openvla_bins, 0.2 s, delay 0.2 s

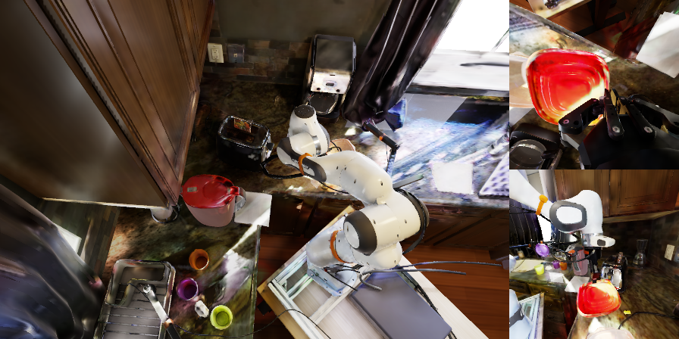R 169 -39 1403, 1 47 88, -95 29 -14, 9. Camera 1392, 0 -45 -89

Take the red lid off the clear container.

129 144 161 128 128 128 0
